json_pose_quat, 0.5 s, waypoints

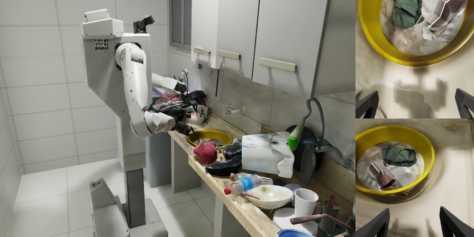R 365 -189 102, 82 18 -54, 24 -97 4, 58. L 513 125 113, 28 -29 -91, -95 -17 -24, 89. Base. Head 0 57. Camera -328 -1676 799, 35 87 -34, 93 -37 0
{"right": {"position": [0.365, -0.189, 0.102], "rotation": [0.039, -0.869, -0.114, -0.479], "gripper": 0.058}, "left": {"position": [0.513, 0.125, 0.113], "rotation": [0.017, 0.736, -0.644, 0.209], "gripper": 0.089}, "base": [0.000, 0.000, 0.000], "head": [0.000, 1.003]}

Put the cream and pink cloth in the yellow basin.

{"done": true}
